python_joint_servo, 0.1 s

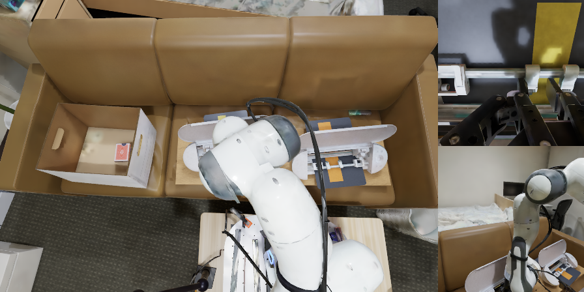R joints 31 57 -1 -131 7 198 18, 421 199 116, 17 2 -98, -12 99 0, 29. Camera 155 203 1242, 26 4 -96, 0 -100 -4
arm.servo_j([0.540, 1.001, -0.015, -2.291, 0.119, 3.450, 0.312])
arm.gripper.move(0.029)

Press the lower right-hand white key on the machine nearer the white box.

arm.servo_j([0.532, 0.902, -0.021, -2.372, 0.114, 3.431, 0.302])
